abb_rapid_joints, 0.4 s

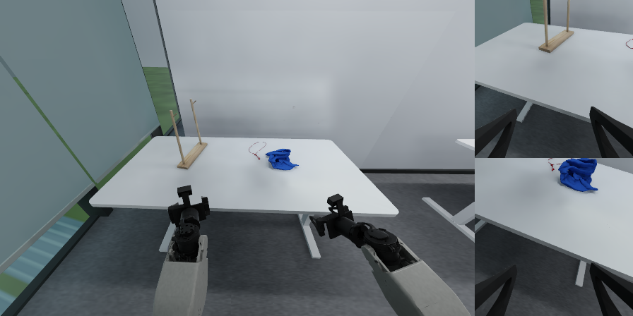R joints 14 -32 -3 128 -22 -52 6, 512 -272 127, 82 21 -53, 32 -94 13, 89. L joints -9 -3 -3 -129 6 49 -24, 538 246 164, 89 28 -36, 30 -95 0, 89. Torso joints -415. Base. Camera 153 61 654, 81 0 -58, 0 -100 0
T_ROB_R: MoveAbsJ [14.4,-31.7,-2.9,128.5,-21.9,-52.1,5.6], vmax, fine, tool0;
T_ROB_R: g_MoveTo 89.0;
T_ROB_L: MoveAbsJ [-9.3,-3.1,-3.1,-128.6,5.5,49.1,-24.3], vmax, fine, tool0;
T_ROB_L: g_MoveTo 89.3;
Set_torso [-415.0];
Set_base [0.0,0.0,0.0];

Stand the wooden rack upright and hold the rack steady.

T_ROB_R: MoveAbsJ [6.6,-43.7,2.4,124.8,-33.9,-52.3,2.1], vmax, fine, tool0;
T_ROB_L: MoveAbsJ [-7.0,-2.9,-3.2,-127.7,7.2,50.1,-28.0], vmax, fine, tool0;
